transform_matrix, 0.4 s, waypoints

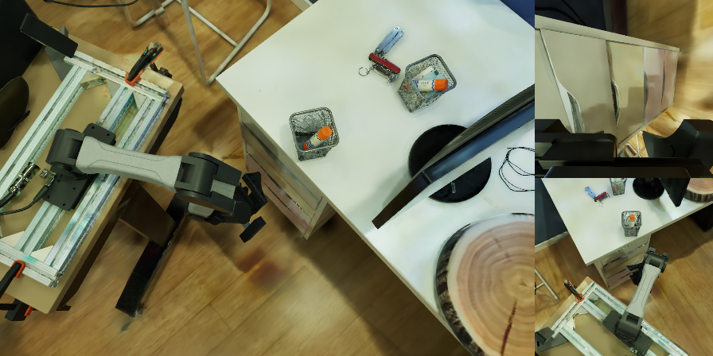R 308 211 -225, 36 70 -62, -30 -54 -79, 74. Camera 508 -100 1031, -12 26 -96, 90 43 0
matrix: 0.882 -0.299 0.364 0.308 -0.471 -0.542 0.696 0.211 -0.011 -0.786 -0.619 -0.225; gripper: 0.074

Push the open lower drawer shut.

done
